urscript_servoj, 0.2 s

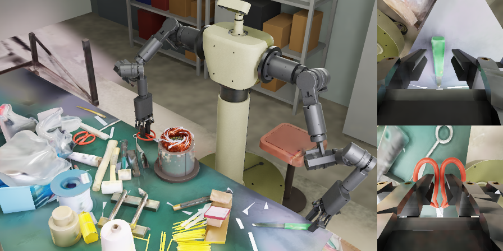R joints -42 76 56 -99 44 128 136, 383 -238 65, 1 0 -100, -100 -2 -1, 19. L joints -105 -60 50 -97 -46 124 -109, 337 637 32, 26 -35 -90, 78 62 -1, 42. Camera 1495 1055 1265, -61 -55 -56, -67 74 0
servoj([-0.7277, 1.3297, 0.9801, -1.7287, 0.7746, 2.2411, 2.3771]) # right
rq_move(193) # right
servoj([-1.8324, -1.0543, 0.8674, -1.6969, -0.8098, 2.1585, -1.8972]) # left
rq_move(118) # left

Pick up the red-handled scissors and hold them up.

servoj([-0.6906, 1.3272, 0.9743, -1.6930, 0.7908, 2.2378, 2.3787]) # right
rq_move(255) # right
servoj([-1.8523, -1.0431, 0.8649, -1.7081, -0.8251, 2.1872, -1.9104]) # left
rq_move(113) # left
